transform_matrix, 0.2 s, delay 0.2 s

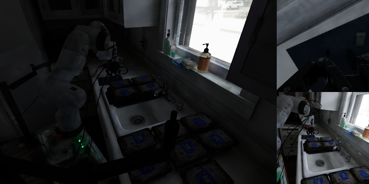R 526 443 32, 0 0 -100, -72 70 0, 33. Camera -92 -675 673, 54 66 -53, 78 -63 0
matrix: -0.697 -0.717 -0.003 0.526 -0.717 0.697 0.003 0.443 0.000 0.004 -1.000 0.032; gripper: 0.033

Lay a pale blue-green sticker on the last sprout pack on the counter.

matrix: -0.699 -0.715 -0.006 0.525 -0.715 0.699 0.001 0.443 0.004 0.005 -1.000 0.033
